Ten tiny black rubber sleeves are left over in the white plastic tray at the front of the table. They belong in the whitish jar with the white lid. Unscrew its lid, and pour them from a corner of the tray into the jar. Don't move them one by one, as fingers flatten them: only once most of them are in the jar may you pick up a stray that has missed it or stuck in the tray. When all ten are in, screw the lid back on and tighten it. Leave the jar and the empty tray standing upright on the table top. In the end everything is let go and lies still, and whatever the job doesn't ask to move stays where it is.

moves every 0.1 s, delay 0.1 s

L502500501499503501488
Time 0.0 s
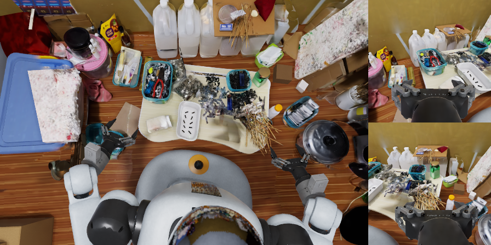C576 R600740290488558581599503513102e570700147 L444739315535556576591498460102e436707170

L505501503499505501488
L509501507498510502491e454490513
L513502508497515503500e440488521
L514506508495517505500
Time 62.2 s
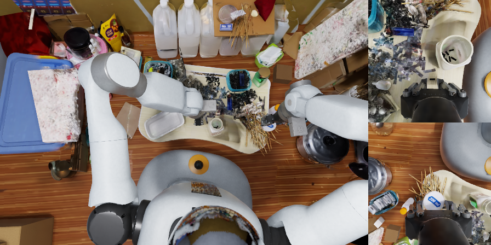C576 R588741310500600500401500490056e604589264 L523779324521598501500501400027e452632318

L499503500e495507501
L500503499
L500502500
L500502500
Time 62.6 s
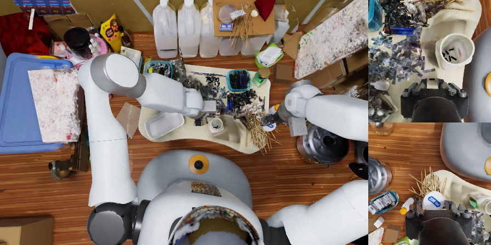C576 R588741310500600500401500490056e604589264 L523780324521598500500500400027e452634318

L500503500
L500500500
hold
L500499500
L499498500
hold
L499499500500500500485
L499499499500500500485
L499499499500500500489
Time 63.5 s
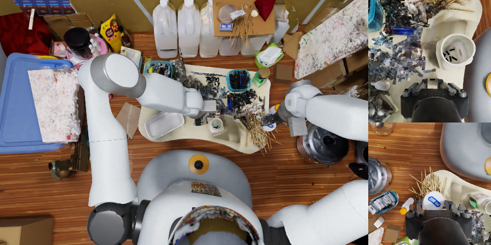C576 R588741310500600500401500490056e604589264 L523780324521598501500501400019e451634318

hold
L500499501
L500498500
L499495500
L499492500
L499483500
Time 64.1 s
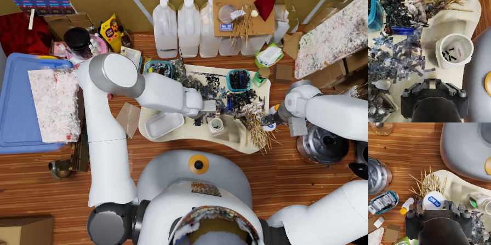C576 R588741310500600500401500490056e604589264 L522778324521598501500501400015e451632318

L499477499
L499473499
L498472499
L499478499
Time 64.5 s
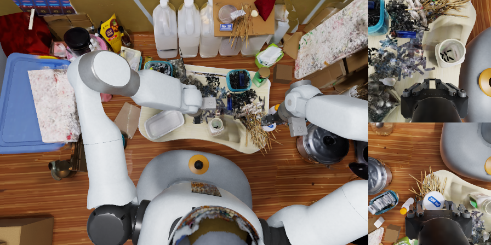C576 R588741310500600500401500490056e604589264 L521770324521598501500501400015e448626316

L500485500
L500494498
L500498499e504495499
Le505496499
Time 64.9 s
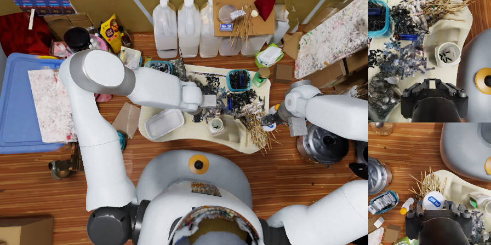C576 R588741310500600500401500490056e604589264 L521765324521598501500501400015e446622314

hold
hold
L501500498
hold
hold
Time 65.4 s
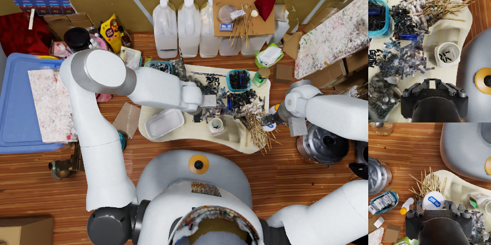C576 R588741310500600500401500490056e604589264 L521765324521598501500501400015e447621314

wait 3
L501493500
L502486499
L505473498
L508464496
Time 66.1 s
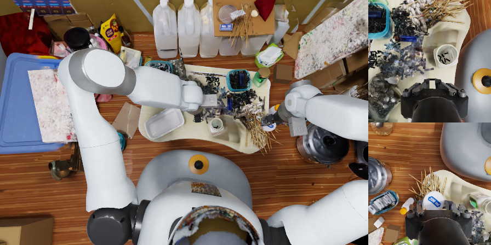C576 R588741310500600500401500490056e604589264 L521761323521598500500500400015e447618313

L516466493e509472488
L521473489e517476490
L524486486
L523495487
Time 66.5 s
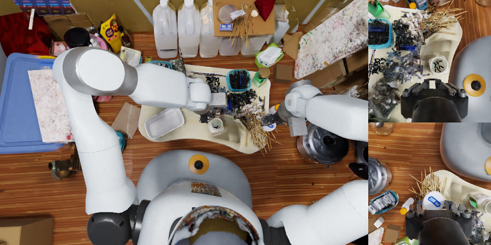C576 R588741310500600500401500490056e604589264 L528749320521598500500500400015e450610309

L518500488
L514505491
L511508494
L509508496
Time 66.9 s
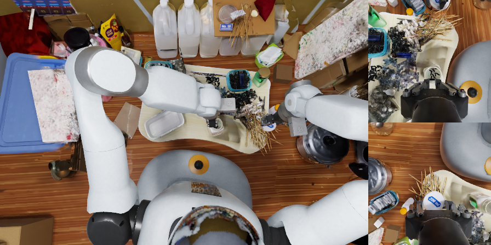C576 R588741310500600500401500490056e604589264 L535749315521598501500501400015e456610310

L506508499
L504508500
L502507501
L501507502
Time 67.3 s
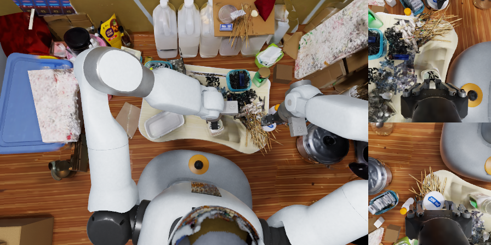C576 R588741310500600500401500490056e604589264 L537752314521598500499500400015e459612311

L501506502
L501506502
L502506502
L501505502
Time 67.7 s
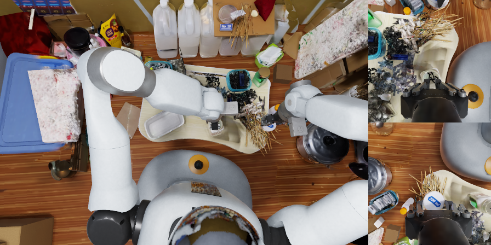C576 R588741310500600500401500490056e604589264 L537754314521598500500500400015e460614312

L500502502
L500501503
L500501502
L500501502
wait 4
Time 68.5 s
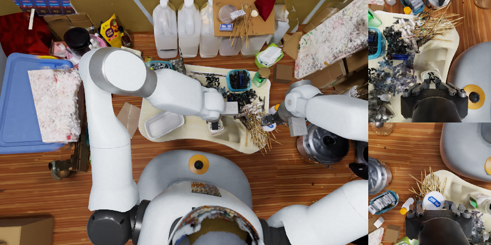C576 R588741310500600500401500490056e604589264 L537755314521598500500501400015e460615312

hold
L500500500500500500506
L500500500500500500506
L500500500500500500505
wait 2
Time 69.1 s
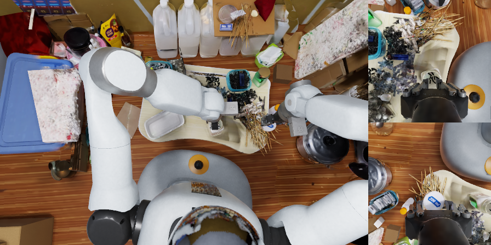C576 R588741310500600500401500490056e604589264 L537755314521598501500501400020e460615312

hold
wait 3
L499496500
L498492500
L496484499
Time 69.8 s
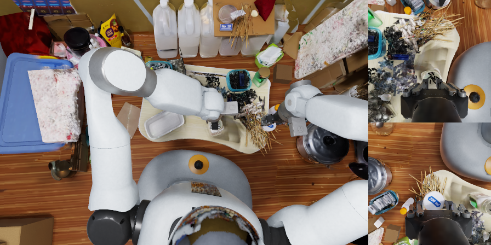C576 R588741310500600500401500490056e604589264 L537755315521598501500501400020e459614312

Re488495505 L494479498500500498500
R495501502e483495508 L491482497501498493500
R491500503500498499490 L488489494501497489500
R477502507500495500490 L483498490501496487500
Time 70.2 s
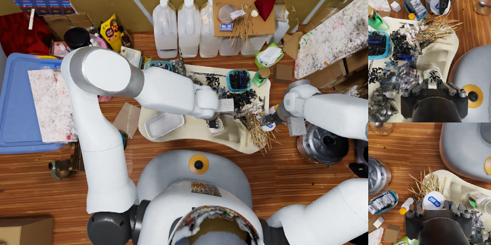C576 R587741310500600500401500489056e600588266 L535748315528596503502502400020e451611310

R466502510500494500490 L482501489501496484500
R476502507500496500490 L486503489500497490500
R476502508500495501490 L486505488499497492500
R470503510500494501490e494507512 L490503491501497487500
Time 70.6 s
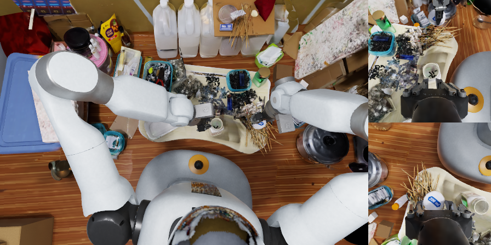C576 R578741313501600500401501483056e595588271 L530748313545589507507504400020e433615308

R471502509500495500490e497507510 L486506491500496490500
R470502508500495501490 L489508490500496490500
R466502510500494501490 L494507494501496486500
R471502508500495501490 L492509493499497490500
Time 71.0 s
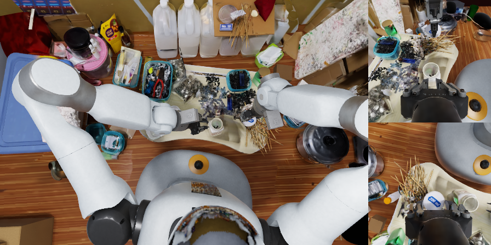C576 R567742316501600500403501476056e593591275 L527749312560579512513505401020e421621306

R471503508500494500490e498511511 L494511494500497490500
R467503509500494500490e499514513 L499511497502496486500e477534496
R468502508500495502490 L495514496499496490500e481531496
R470502509500495501490 L496513497499496490500
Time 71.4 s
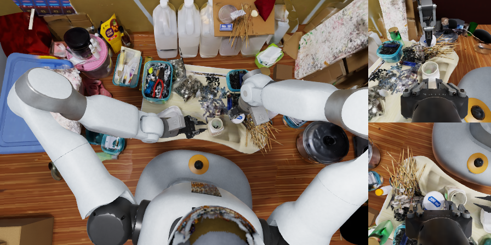C576 R556742320501600500405501468056e590594279 L525752311572568516518504402020e412633304

R467503510500494501490 L499511500502496486500
R470503508500495501490e499515512 L495514498500496490500
R470503508500495501490e503518513 L495515498500496491500
R466503508500495502490 L499510501502496489500
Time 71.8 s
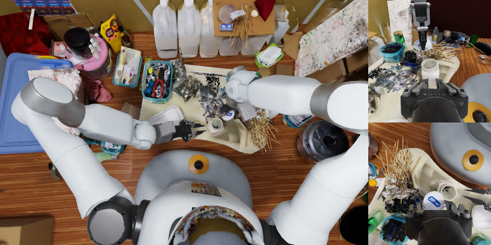C576 R545743323502600500408501461056e586598284 L525756311581555520523502403020e407644303

R469502508500495501490 L497513499500496491500
R476502506500496500490e496514511 L498508500500498494500
R479502506500496500490e502516510 L499504501500499497500
R478502503499497502490 L500502502500499498500
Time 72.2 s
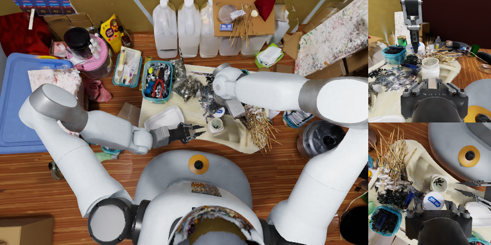C576 R536743326502600501411502455056e584603288 L525760310586545524527500404020e406653303

R483502504 L501501501501499498500
R487502504500498501490
R490502502e505511505 L500501500500500498500
R492501502e508512505
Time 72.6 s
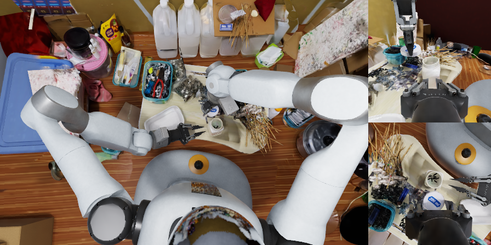C576 R530744328501600500412501453056e583606290 L524760310587543525528500404020e406655302

R491501501500499501490
R491501501
R491501501500498501490
R492502501e502509504
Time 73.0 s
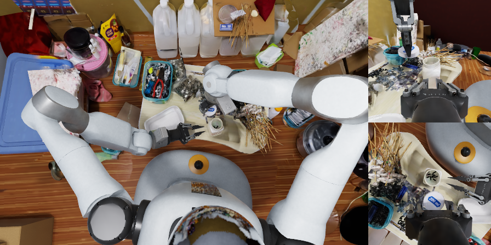C576 R528744328501600501413501451056e585609292 L524760311587542525528500404020e406655302

R494501501e503508503
R496501500
R498501501
hold
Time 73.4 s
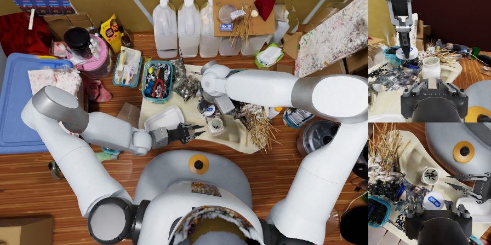C576 R526744328500600500413500450056e585610292 L524760311587542525528500404020e406655302

hold
hold
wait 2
R502501496 L500500500500500500540
R506502492 L500500500500500500540
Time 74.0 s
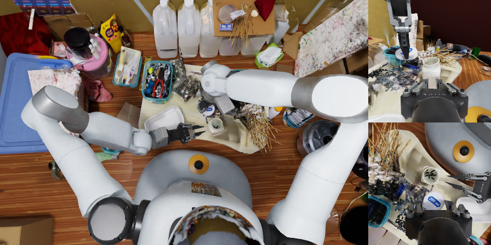C576 R526744328500600501413500451056e586611292 L525760311587542525528500404025e406655302

R514504482 L500500500500500500540
R519505476 L500500500500500500531
R521507472 L503501501500500500520
R520508473e521503492 L506503502500500500510
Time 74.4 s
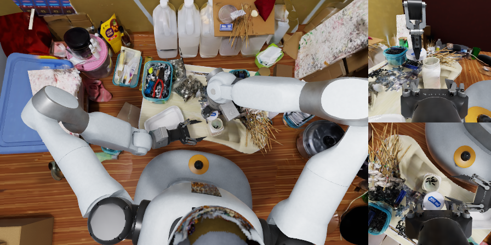C576 R531746322499600501413500451056e590610290 L525760311587542525528500404074e407656303

R515510479e516506496 L512506504
R509512485 L517509506
R505511491 L520510507
R503509495 L518510506
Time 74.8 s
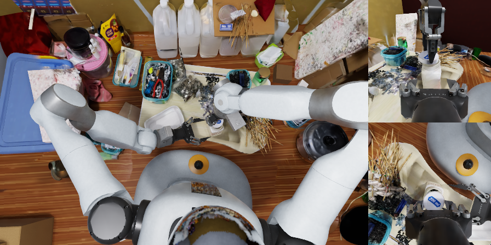C576 R536750316500600501413500451057e595612289 L530762312587542525528499404080e411658305

R501508498 L513508505
R501506498 L510507504
R500505500 L509506504e516501509
R500504500 L508505503e516500509
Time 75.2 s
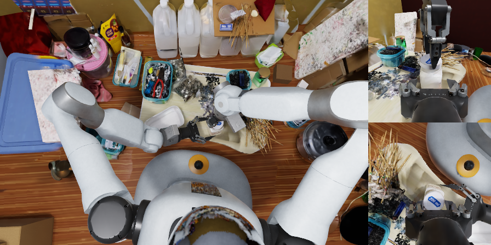C576 R536752315500600500413500451057e596613290 L536765314587542525528499404080e416661308

R500504500 L506504503
R501503500 L504504504
R501502500 L504503503
R500502500 L504503501
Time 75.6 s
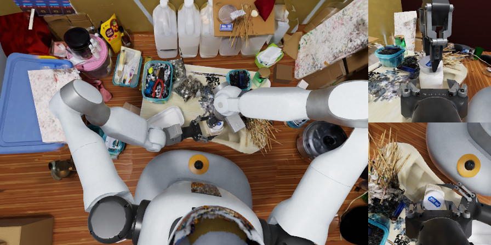C576 R536754315500600500413500451057e595614290 L538766315587542525527499404080e420662310

R500502500 L505503502
R501502500 L505503502e510500505
R501502500 L502502502e508498504
hold
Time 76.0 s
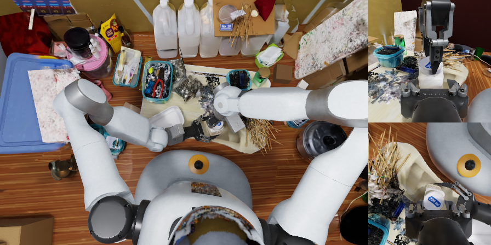C576 R536754315500600500413500451057e595615290 L540767315588542525528499404080e422663311

L499501502
hold
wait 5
L500500500500499500460
L500500500500499500460
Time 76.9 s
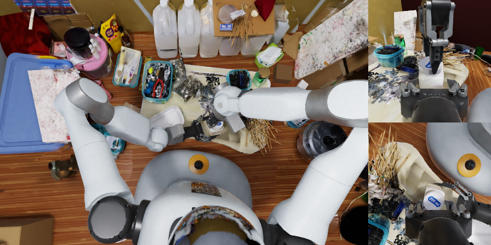C576 R536754315500600500413500451057e595615290 L540767315587542525528500404075e423662312

L501500498500500500460
L500500498500500500460
L500500498500500500460
L500500498499500500460
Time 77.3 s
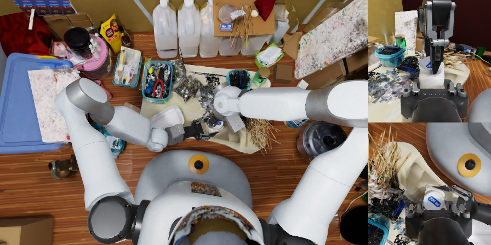C576 R536754315500600501413500451057e595615290 L540767316587542526529500404059e423662312

R500500499500508499490
R500500499500516499490
R501500499500523500490
R501500499500528500490e510508499
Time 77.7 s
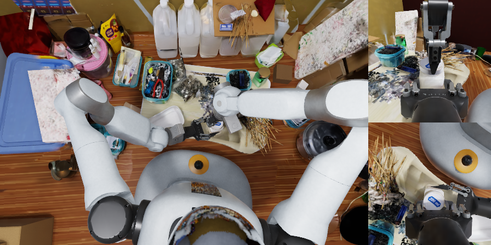C576 R536754315500600501406500466057e595615291 L540767316587542526529500404059e423662312

R501499499500532500490e514512499
R500499500500535501490
R500499500500535500490
R500499500500535500490
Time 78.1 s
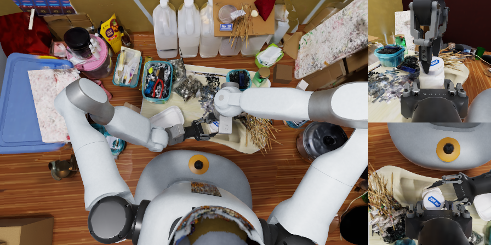C576 R536754315500600500401500513057e599618290 L540767315587542526529499404059e423662312

R500499501500535500490e515515498
R500499501500535500490e516517498
R499499501500533501490
R499499501500529501490
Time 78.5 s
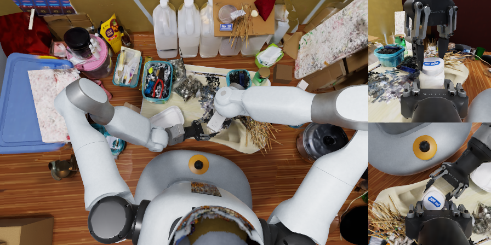C576 R537754315501600500420501560057e603623290 L540767315587542525528499404059e423662312

R499499501500523501490
R499499501501518500490
R500499501501514500490
R500499501500511501490 Le504498502
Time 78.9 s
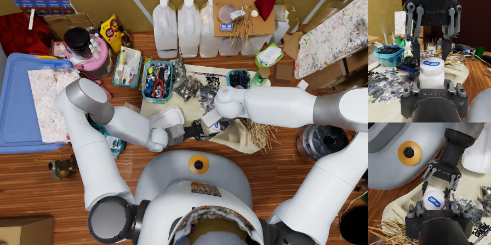C576 R537754315501600500443501582056e605626289 L540767315587542525528499404059e423662312

R500499502500509501490e498496500 Le504498502
R500499502500508500490e495492501
R501499503501507499490
R500499503501506500490
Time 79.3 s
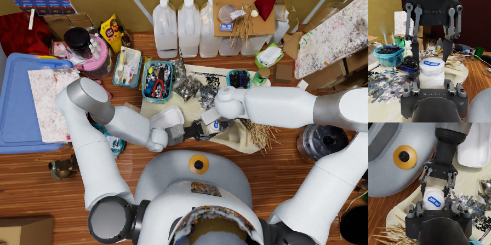C576 R536754314500600499453501588057e605626289 L540767315587542525528499404059e424662312

R500499502501503500490
R500500500500500500490 L500500500
hold
R500499500
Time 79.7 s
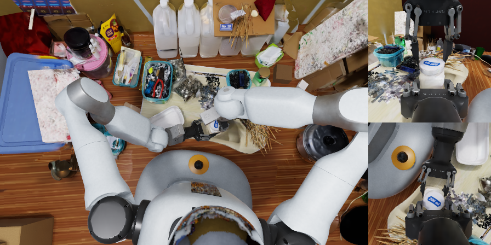C576 R537754315501600500455501590056e605626289 L540767315587542525528499404059e424662312

R501498500
R501498500
R500498500500501500521 L500500500500500500520
R500498500500501500521 L500500500500500500520
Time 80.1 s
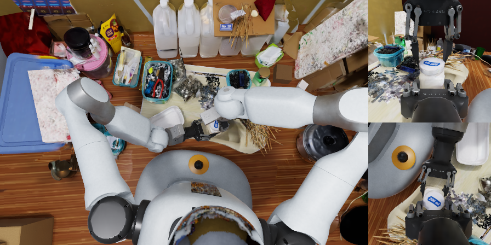C576 R537754315501600500455501589057e605626289 L540767315587542526529499404059e424662312

R500498500500500500518 L500500500500500500518
R499498500500500500506 L500499500500500500506
hold
hold
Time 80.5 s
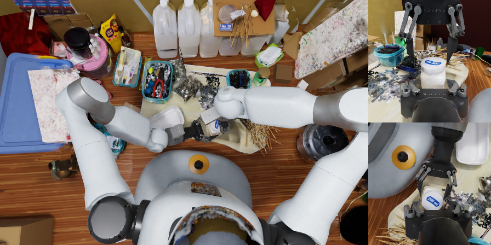C576 R537754315501600499456501590076e605625289 L540767315587542525529499404077e424661312

hold
R499494500 L492496498
R500488500 L484492496
R500482501 L478490493
R500482501e494475494 L479489492
R499484501e490473495 L482490493e476493487
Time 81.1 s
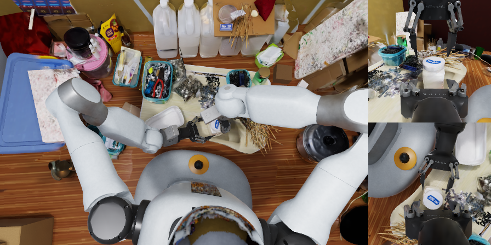C576 R537749314501600499456501590076e605622288 L533765313587542526529499404077e418658310

R503488503 L486491494e478495487
R502491502 L489493496
R501493500 L492494496
R500494500e491484497 L493496496
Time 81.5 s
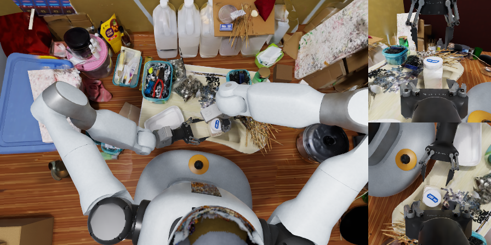C576 R537745314501600499456501590076e603615286 L527762312587542526529499404077e411656306

R500495500e489482497 L494496497
R503496502 L495496497e489499492
R502496501 L495496497e488500492
R501496500 L495497497
